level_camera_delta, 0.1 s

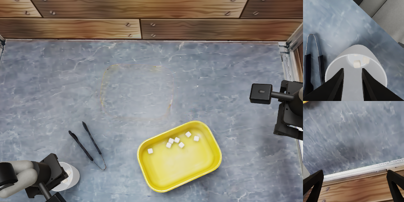R 315 570 157, 0 100 -1, 31 1 95, 89. L -282 682 8, 18 98 -7, -78 10 -62, 25. Camera 777, -3 94 33, 100 3 0

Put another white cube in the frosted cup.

R500500500500500500499 L518460512503502504504
